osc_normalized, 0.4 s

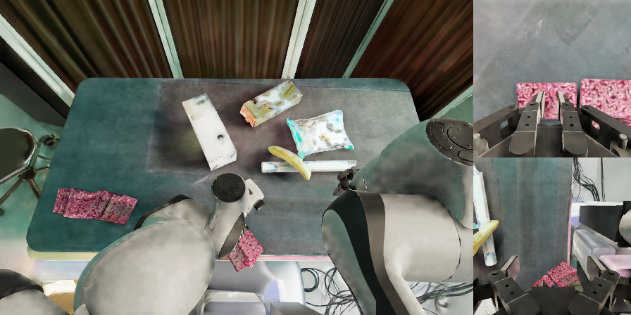R 323 -254 300, -3 2 -100, -100 1 3, 85. L 363 -11 33, -1 -1 -100, -80 -60 2, 17. Camera 206 -25 866, 41 0 -91, 0 -100 -1

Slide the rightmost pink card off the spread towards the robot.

[0.000, 0.000, 0.000, 0.000, 0.000, 0.000, -1.00, -0.024, 0.023, -0.073, 0.000, 0.000, 0.000, 0.59]
